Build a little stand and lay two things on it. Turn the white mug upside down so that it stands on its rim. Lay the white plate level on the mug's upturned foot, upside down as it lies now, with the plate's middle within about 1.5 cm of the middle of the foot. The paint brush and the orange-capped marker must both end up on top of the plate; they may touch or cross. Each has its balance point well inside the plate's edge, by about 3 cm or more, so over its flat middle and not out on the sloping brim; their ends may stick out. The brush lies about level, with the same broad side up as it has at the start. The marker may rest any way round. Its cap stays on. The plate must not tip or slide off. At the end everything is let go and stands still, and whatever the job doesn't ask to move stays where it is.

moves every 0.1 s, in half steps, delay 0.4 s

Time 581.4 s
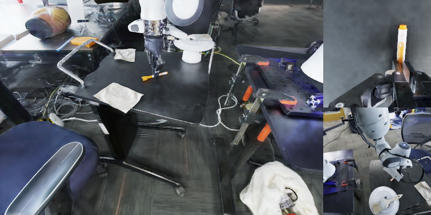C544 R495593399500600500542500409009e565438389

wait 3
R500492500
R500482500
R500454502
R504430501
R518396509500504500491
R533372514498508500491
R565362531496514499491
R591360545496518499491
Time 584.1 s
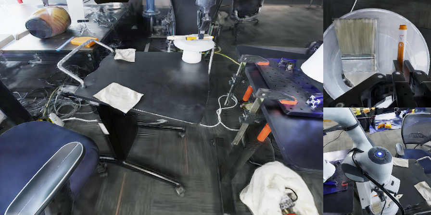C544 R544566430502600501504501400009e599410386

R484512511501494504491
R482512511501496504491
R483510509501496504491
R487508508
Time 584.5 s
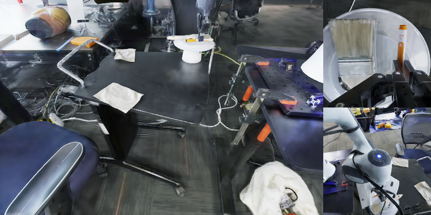C544 R545567429502600500504500400009e599411388

R491506508
R495502505
hold
hold
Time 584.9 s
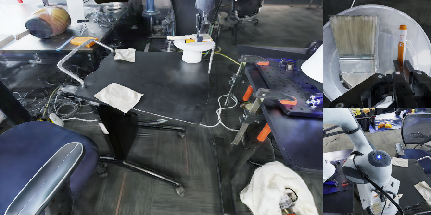C544 R543568430500600501505501400009e598412389

hold
R504498497
R504498499
R504498499
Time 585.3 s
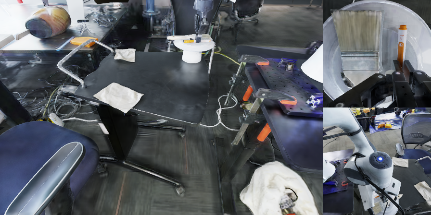C544 R542569431500600501506501400009e597413390

R504498497
R502498498
R502498498
R502498498
R504498497
R504498497
R504498497
R504498497
R504498497
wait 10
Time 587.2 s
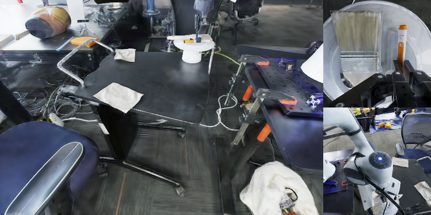C544 R542569431500600501506501400009e597413390

R498502500500500500514
R498504500500500500514
R498504500500500500514
R498502500
R498494500
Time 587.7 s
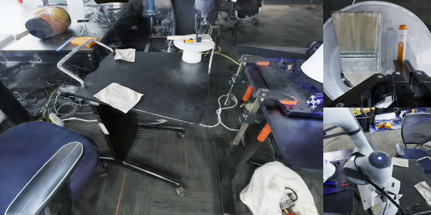C544 R542569431500600501506501400009e597412389

R498486500
R498460500
R500436500
R501398496498500498540
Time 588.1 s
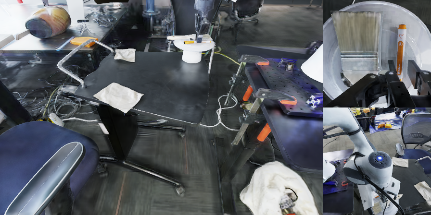C544 R542569431500600501506501400023e598412389

R505368493498500498540
R509356492498500498540
R510358490498498498540
R512390488498498498540
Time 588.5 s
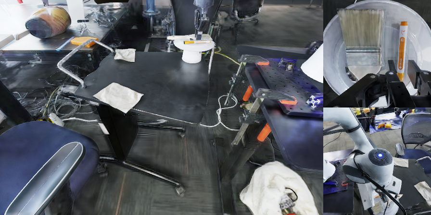C544 R542564432499600502506502400025e600410386

R512422488496498501534
R512460488496498501524
R510484490496498499515
R506498491496500499505
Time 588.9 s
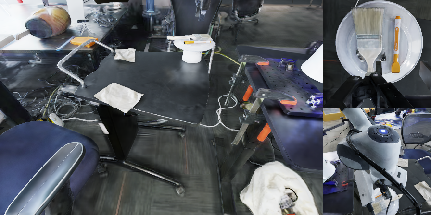C544 R541545432500600502505502400059e607403373

R503502491
R501502494
R501500494
R499500496
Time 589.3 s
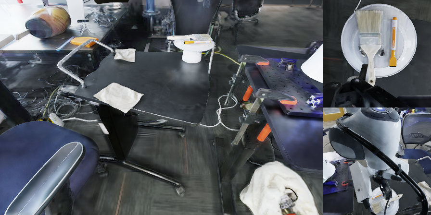C544 R542537432499600503506503400088e611401366

hold
hold
hold
R496498501
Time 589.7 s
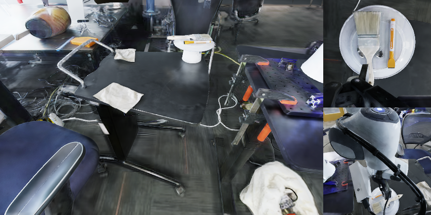C544 R543538431500600502505502400088e611401366

R496498503
R496498503
R496498503
hold
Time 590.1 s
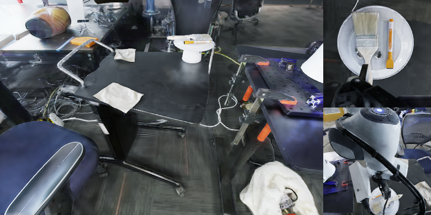C544 R543538431500600501506501400088e611401366

hold
hold
hold
hold
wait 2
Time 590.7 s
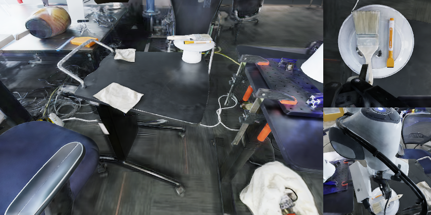C544 R542537431500600501506501400088e611401366

hold
hold
hold
hold
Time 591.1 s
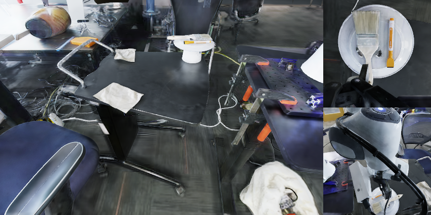C544 R542537431500600501506501400088e611401366

hold
hold
hold
hold
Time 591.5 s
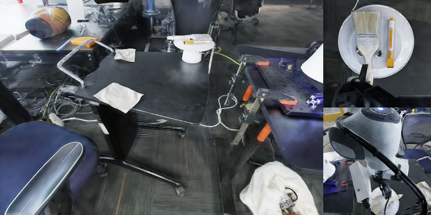C544 R542537431500600501506501400088e611401366

done
